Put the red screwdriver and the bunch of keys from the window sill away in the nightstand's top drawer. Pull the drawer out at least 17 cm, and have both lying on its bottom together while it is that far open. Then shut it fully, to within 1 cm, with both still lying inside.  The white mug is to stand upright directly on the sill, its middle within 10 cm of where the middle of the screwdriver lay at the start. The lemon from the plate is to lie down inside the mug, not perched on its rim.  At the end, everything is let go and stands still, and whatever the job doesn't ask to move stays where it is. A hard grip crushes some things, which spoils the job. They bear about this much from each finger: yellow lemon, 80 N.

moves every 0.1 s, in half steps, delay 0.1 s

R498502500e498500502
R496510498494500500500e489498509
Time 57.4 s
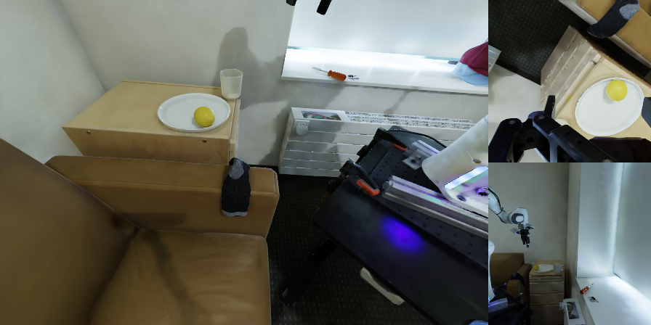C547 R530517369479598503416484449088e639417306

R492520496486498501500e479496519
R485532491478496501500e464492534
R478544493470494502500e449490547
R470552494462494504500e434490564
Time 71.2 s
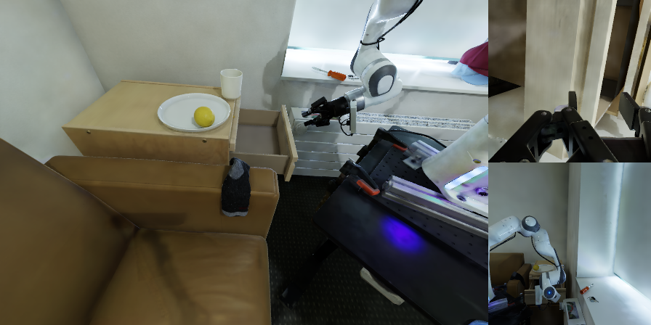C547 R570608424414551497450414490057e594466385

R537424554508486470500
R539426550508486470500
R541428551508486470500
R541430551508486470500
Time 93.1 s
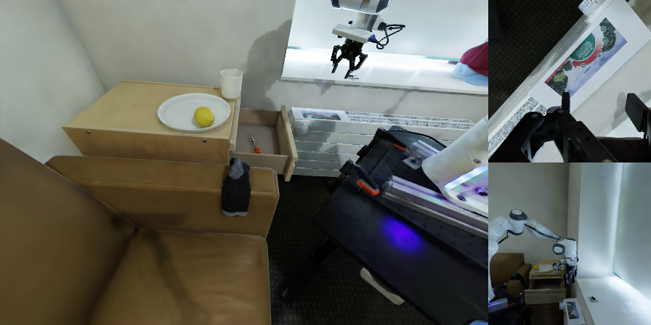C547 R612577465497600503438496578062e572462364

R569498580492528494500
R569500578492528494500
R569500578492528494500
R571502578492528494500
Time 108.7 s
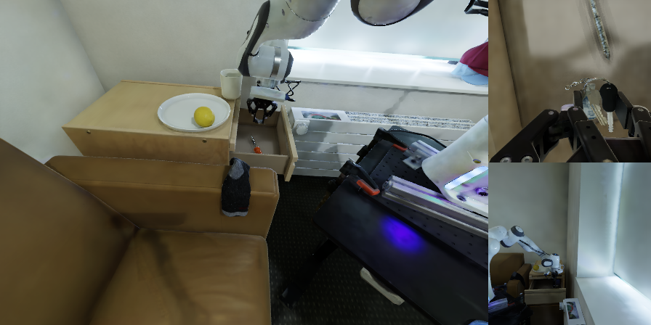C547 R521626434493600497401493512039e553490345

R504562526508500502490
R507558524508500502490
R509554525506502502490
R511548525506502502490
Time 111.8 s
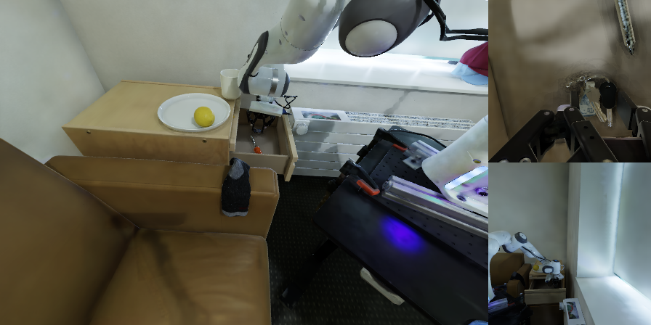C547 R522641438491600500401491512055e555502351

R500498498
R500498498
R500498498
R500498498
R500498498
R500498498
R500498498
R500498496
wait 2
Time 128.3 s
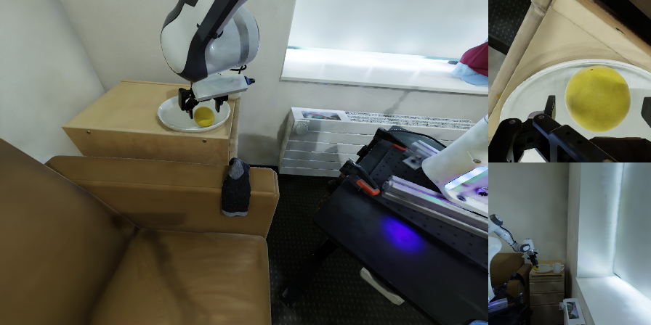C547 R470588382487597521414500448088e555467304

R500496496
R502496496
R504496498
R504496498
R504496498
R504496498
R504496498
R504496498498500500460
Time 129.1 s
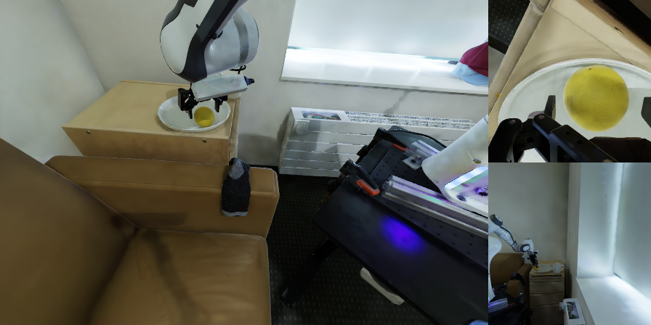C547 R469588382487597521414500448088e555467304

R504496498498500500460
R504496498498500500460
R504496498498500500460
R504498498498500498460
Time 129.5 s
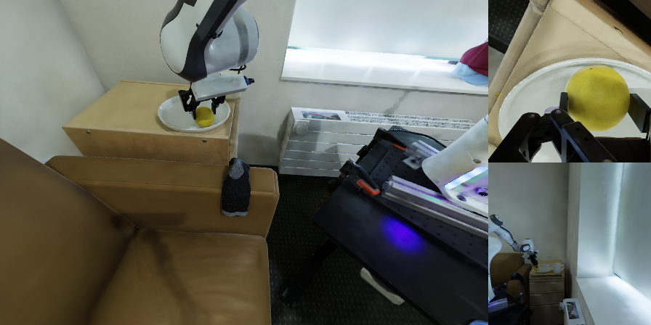C547 R469588382487597521414500449059e555467304

R504498496498500498460
R504498496498500498460
R504498496498500498460
R504498496
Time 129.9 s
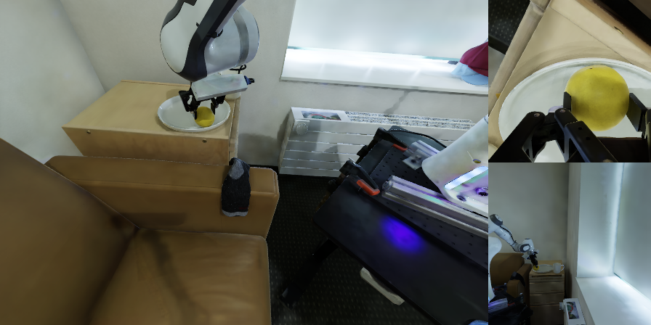C547 R470588382487597521414500449059e555467304

R502498498
hold
hold
R502472500
R502446500
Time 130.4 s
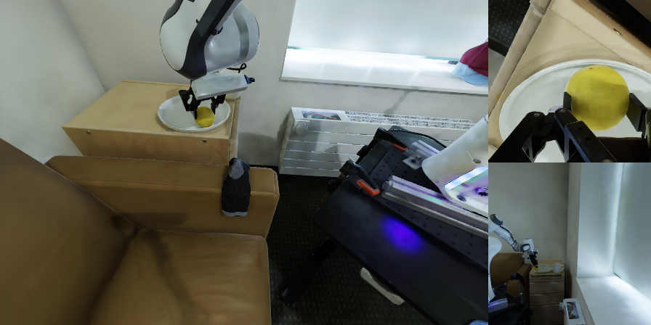C547 R470587382488597520414500449059e556465304

R500418500
R500402500
R504398500
R506400500
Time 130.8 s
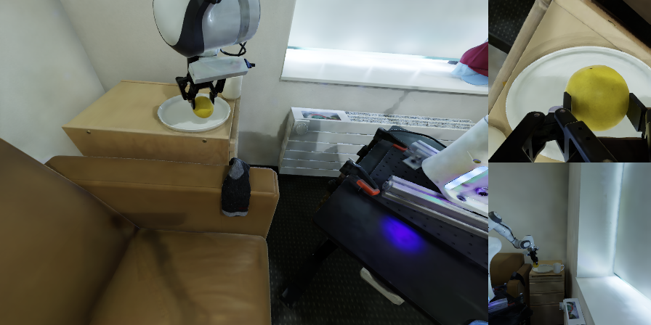C547 R469575382488597519415500447059e559460303

R511408513502506500490
R513412525500510500490
R517430547498514500490
R520444563496518498490
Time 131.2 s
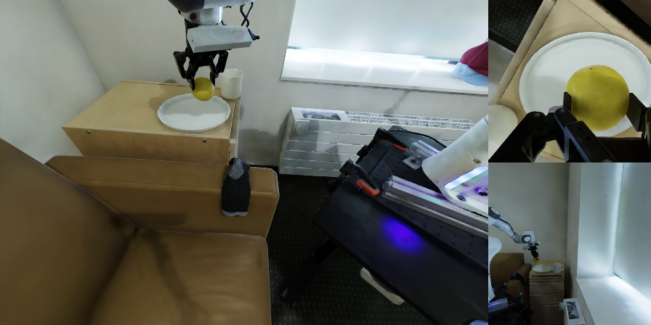C547 R471562386488598518414499449059e562453305

R521466577496520498490
R519480587494520498490
R513490593494520498490
R506494595494520498490
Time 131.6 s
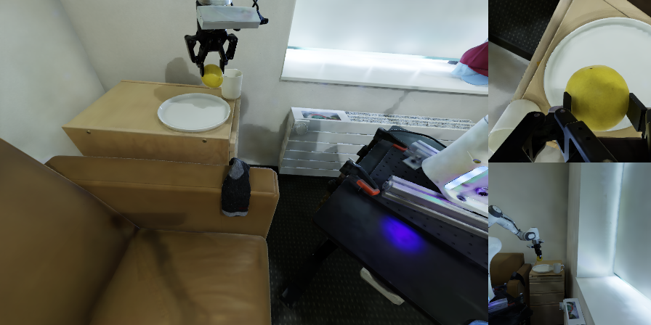C547 R478558397492599513410498457059e563451311

R501498592496518498490
R495504592496518498490
R493510592496518496490
R492516596498520496490
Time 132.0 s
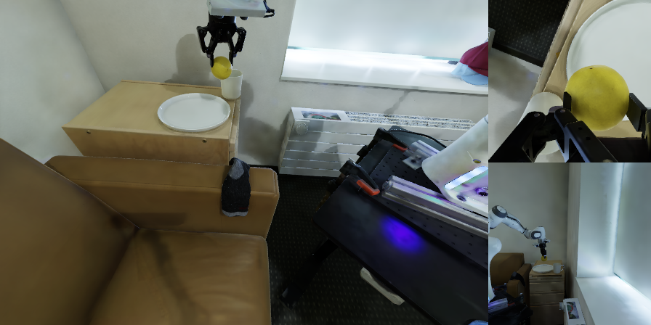C547 R484556410494599508407497464059e562452320

R492520598498520496490
R492522598498520494490
R492524596496520494490
R482522569498516496490
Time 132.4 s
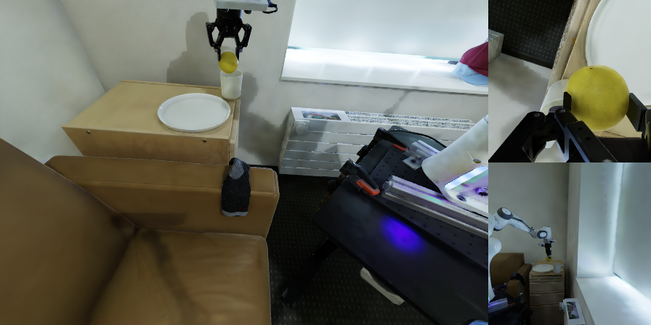C547 R488556424497600504404498472059e560456330

R480524565500516498490
R479524557500514498490
R479524555500514496490
R475524543500512496490
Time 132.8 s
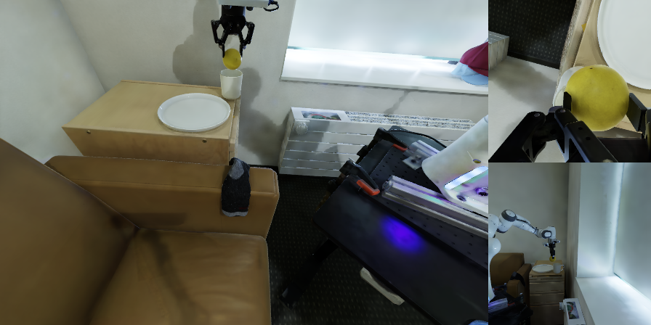C547 R490557432498600502402498478059e560460337

R476524539500510498490
R474526535500510498490
R476526531500510498490
R476526529500508498490
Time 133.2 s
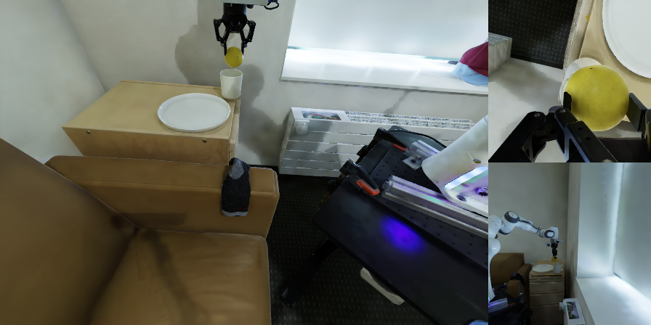C547 R491557437499600500402499481059e560462342

R476528527502508498490
R476528525502508498490
R477528523502508498490
R475528521500508498490
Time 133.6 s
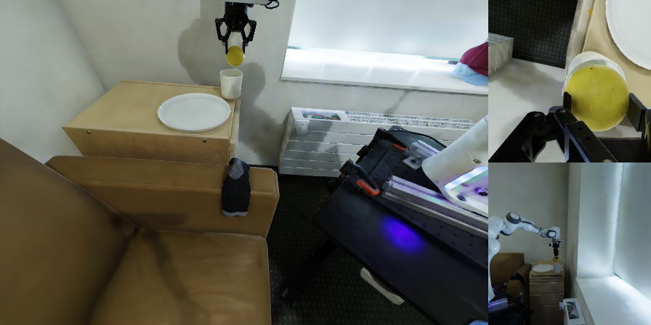C547 R492557441499600499401499483059e560464345

R475528517502508498490
R473528510502506498490
R472528506
R472528502
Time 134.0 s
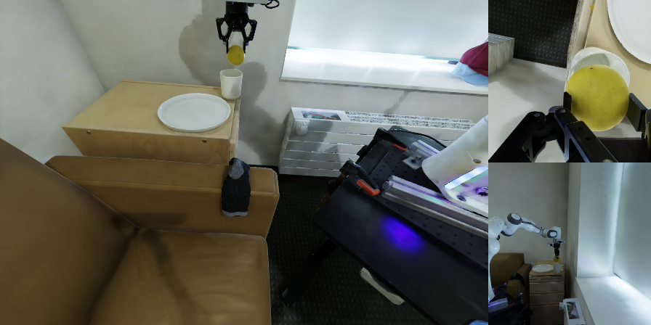C547 R493557442499600499401499484059e560466347

R472528502
R474528502
R476524503
R482516503
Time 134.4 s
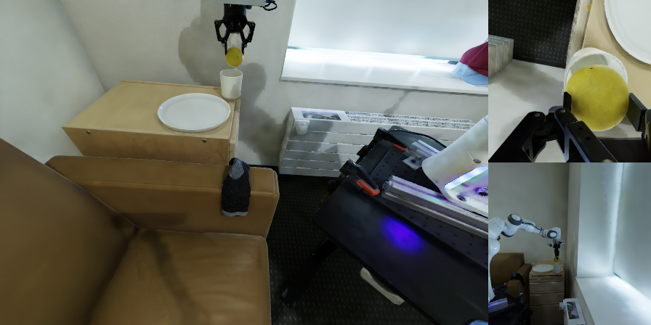C547 R491559442500600499401500486059e559468347

R488506503
R494498504
R498492502
R502492500
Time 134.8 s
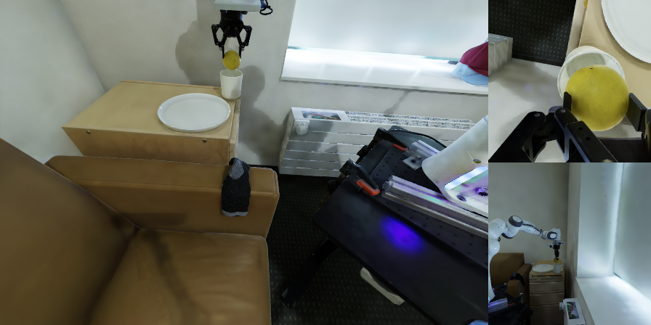C547 R489561443500600500401500486059e559470348

R502494498
R504496496
R504496496
R502496496
R502496496
R502496496
R502496496
R502496496
R502496496
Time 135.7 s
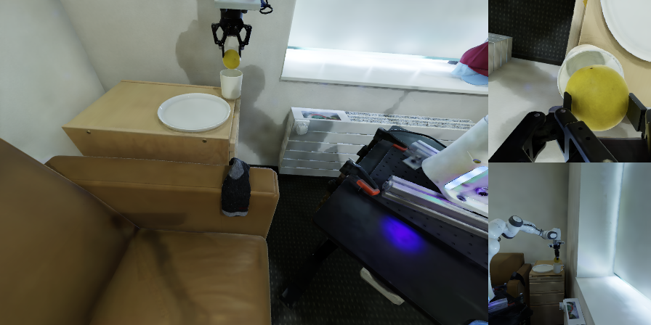C547 R489560443500600500401500486059e559470348

R502498496
R504500496
R504502498
R504502498
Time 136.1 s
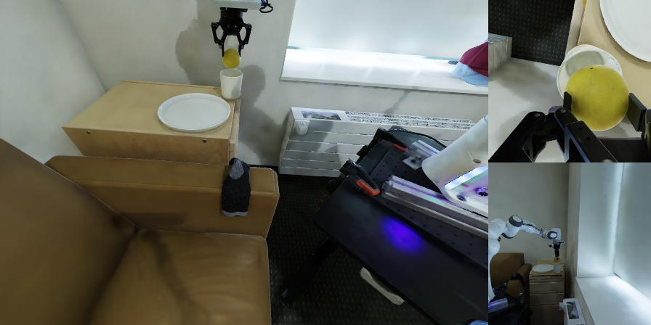C547 R489560443500600500401500486058e559470348

R504502498
hold
hold
hold
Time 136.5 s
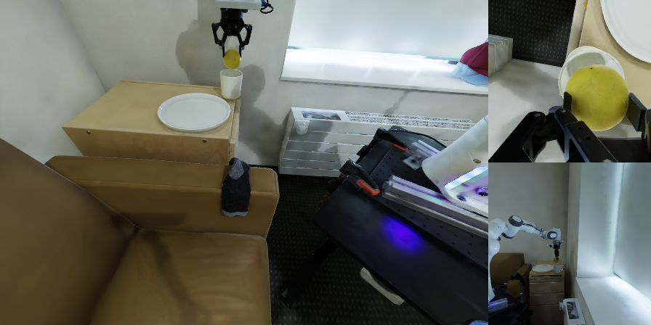C547 R489560442500600500401500486058e559470348

hold
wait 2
R496536504e496518506
R496600504e487550511
R496634504e485566515
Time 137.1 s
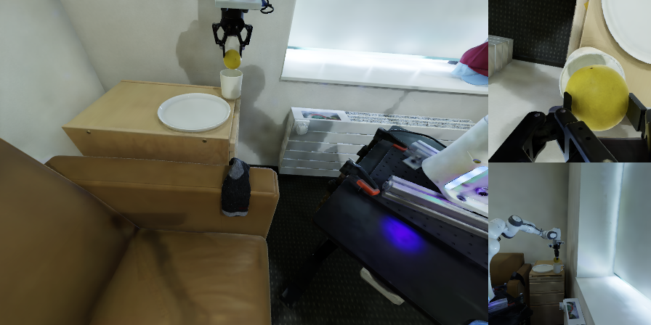C547 R489562442500600499401500486058e558471348

R496618508e487562515
R497580514
R493538514
R489514511
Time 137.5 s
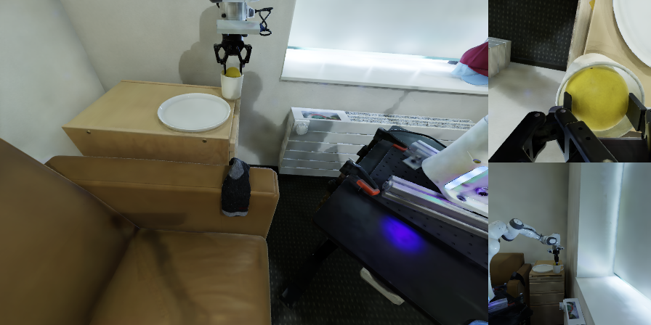C547 R491576441501600500401501486058e557476348

R487506511
R487506511
R489508511
R491508510
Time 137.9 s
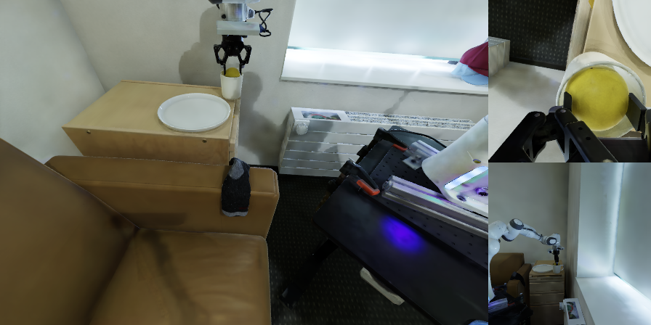C547 R490576442500600500401500486058e557476349

R494510508
R496508504
R498506502
R498504500
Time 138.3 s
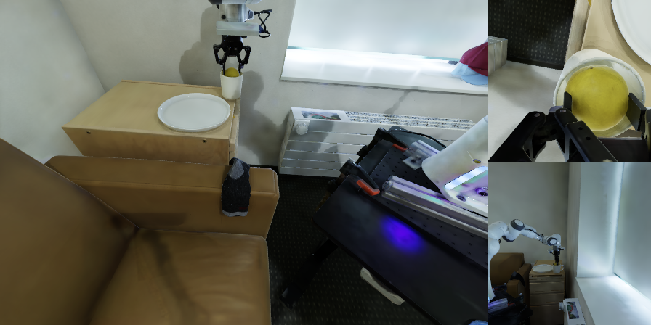C547 R489577443500600500401500486058e557477350

hold
hold
hold
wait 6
R502498502500500500514
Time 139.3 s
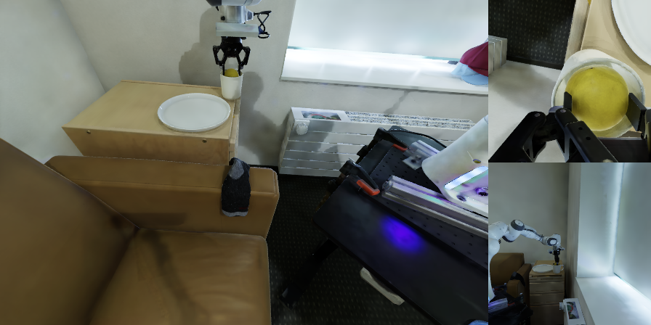C547 R489577442500600500401500485058e557478350

R502498500500500500506
R502498500500500500506
hold
R502506494
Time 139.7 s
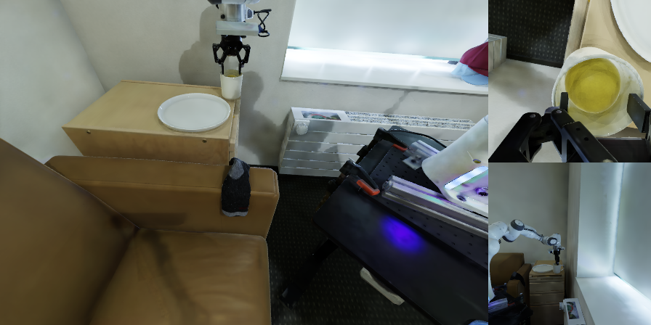C547 R489576444499600501401499486064e557478350

R502508492
R502508492
R502508492
R502506494
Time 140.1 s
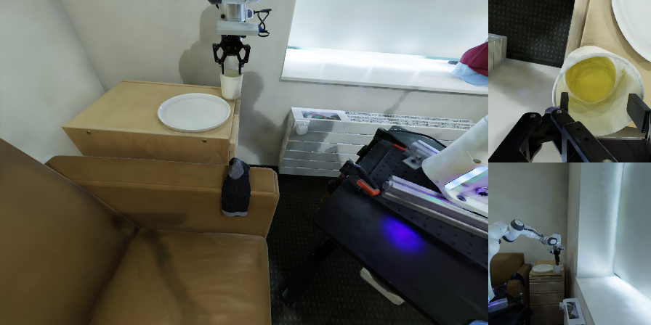C547 R489576443500600501401500485064e557478350

R502504494
R502504494
R502504494
R502504494
R502504494
R502504494
R502504494
R502504494
R502504494
R502504494
R502504494
R502504494
R502504494
R502504494
R502504494
R508478494498500500466
R514452497498500500466
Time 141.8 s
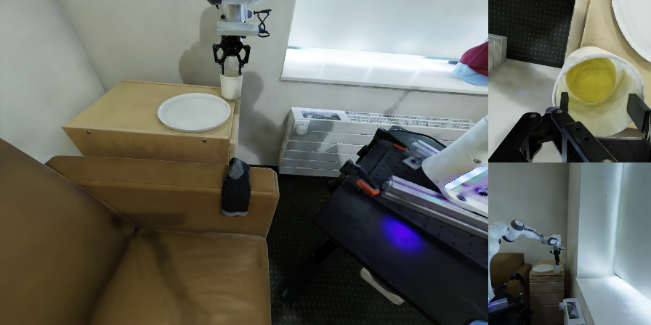C547 R489577443500600500401500486063e557477350

R538446498498500504468
R560438502497500510479
R556446503500500508489
R552470503499500510500
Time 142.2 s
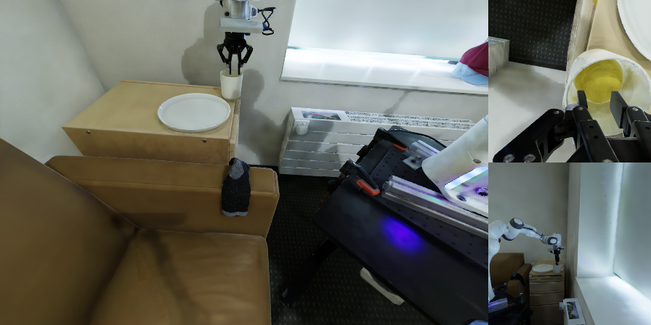C547 R494573443498600498401498487030e558473348

R542492502501498510500
R534504504503498510500
R520510505504498508500
R508506504504498506500
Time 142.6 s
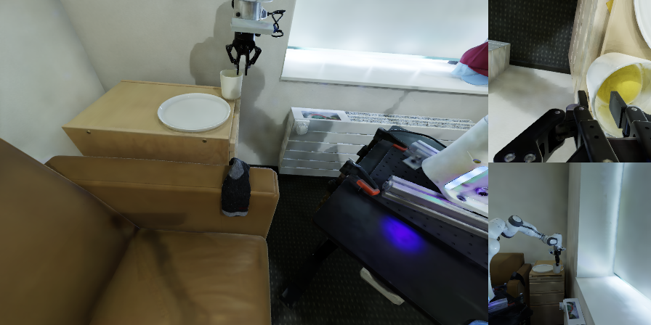C547 R500576443496600497401495487030e558469347

R498500506504498506500
R495496512506498504500
R495496516506498504500
R495496518506498504500
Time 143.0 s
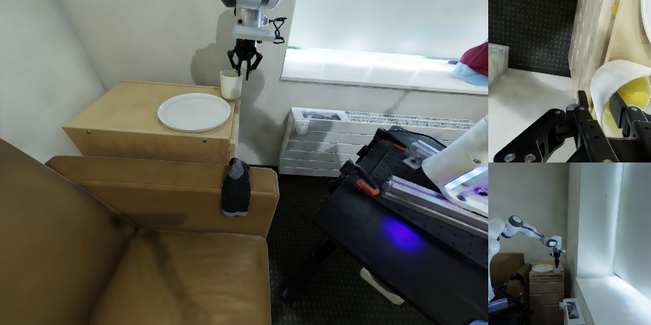C547 R500580441495600496401494487030e558470347

R495500520506498504500
R495500522506498504500
R497496524508498502500
R496492526508498502500
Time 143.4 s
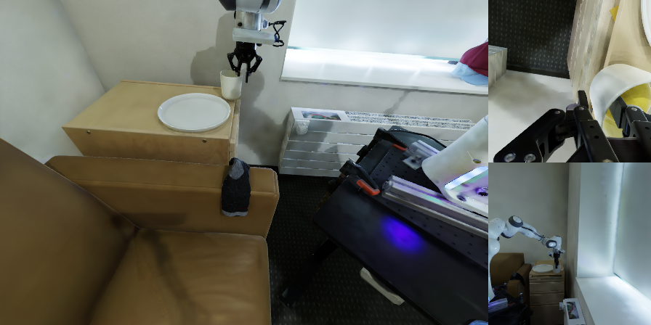C547 R500582440495600496401494487030e558470347

R496488526508498502500
R496486526506498502500
R496484526506498504500
R496484526506498504500
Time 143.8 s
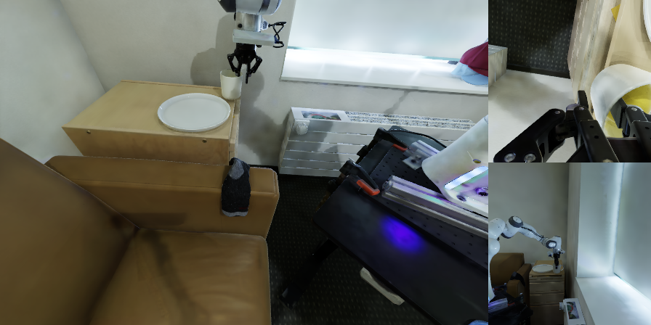C547 R500582441494600497401494487030e558470347

R497486524506498502500
R499488516
R497490510
R496494506
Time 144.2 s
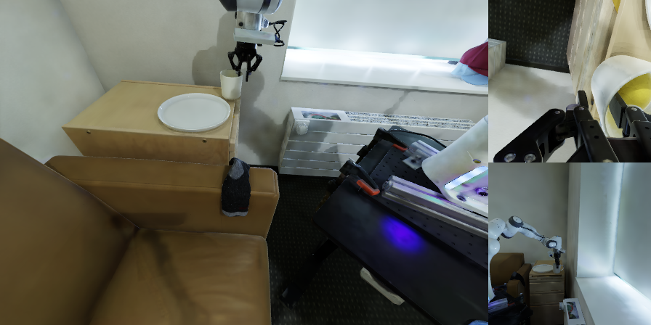C547 R500581443493600499401493486030e558470347

R494496502
R496498500
hold
hold
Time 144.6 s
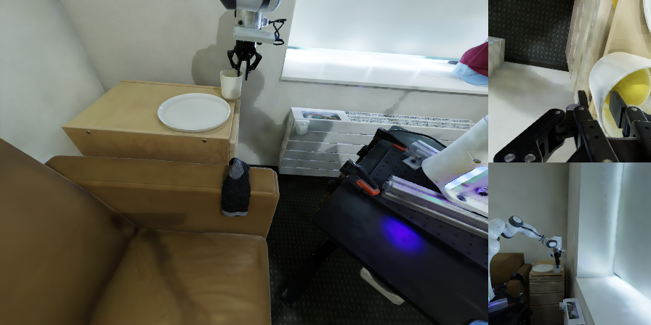C547 R500580444493600499401493486030e558470347

hold
R502502498498500500470
R502502498498500500470
R502502498498500500473
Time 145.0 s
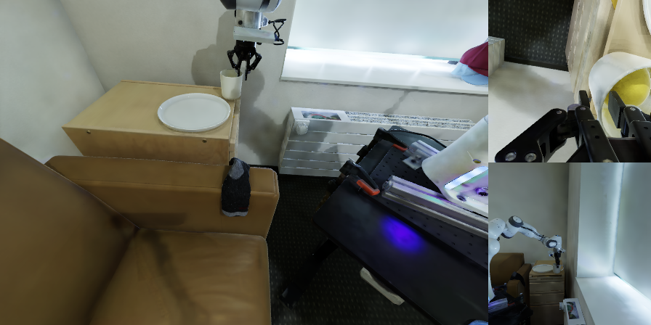C547 R500580444493600499401493486017e558470347

R502502498498500500483
R502502498498500500493
R502504498498500498495
R502504498500500498495
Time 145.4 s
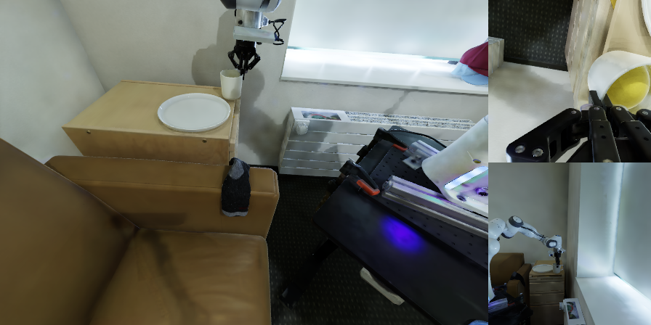C547 R499580444493600499401493486006e558470347

R502504498500500498495
R502504498
R502502498
R502502498
R502502498
R502474498
R502444498
R514420499
R520396499
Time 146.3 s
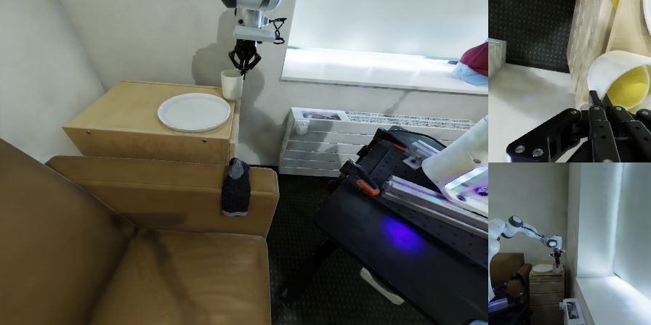C547 R501578443495600498401495485006e558469346

R542398496
R565408488500502506495
R587428479498502508495
R600446474498500508495
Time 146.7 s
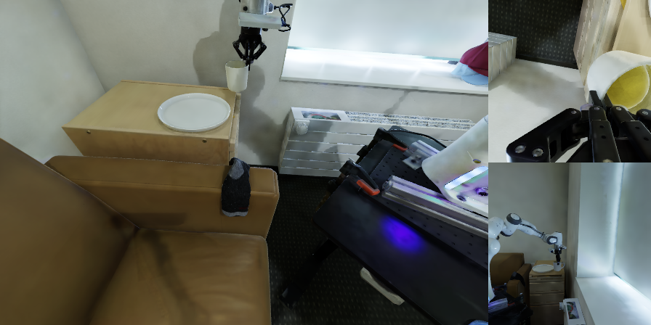C547 R508569445496600499401496486006e560464344

R602456472500500508495
R600458472502500508495
R596460472502500508495
R594458472502500508495
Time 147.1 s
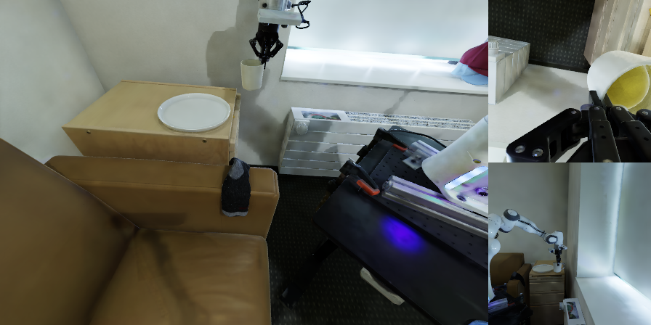C547 R524568444497600498401497486006e563456342

R594458472504500508495
R594458474503498510495
R594460474503498510495
R592460473503498510495
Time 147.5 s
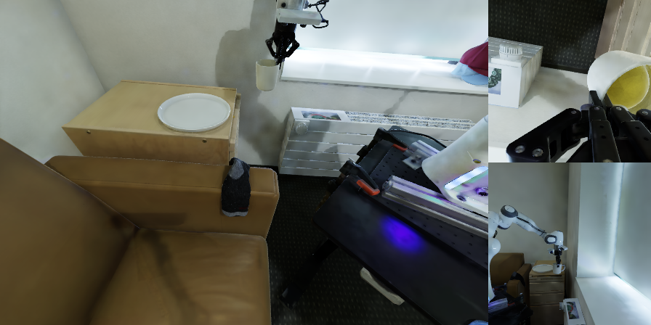C547 R539566443498600498401497486006e566450340

R591460477503498510495
R591462481503498510495
R589464487503500510495
R589464493503500510495
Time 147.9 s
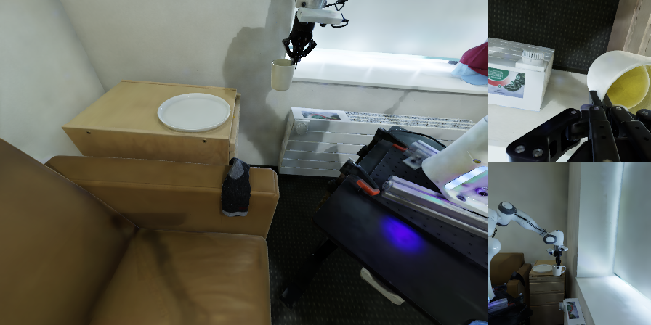C547 R554565442498600497401498486006e571445339

R586466503503498510495
R583468513503498512495
R581470525503498512495
R580470535505498510495
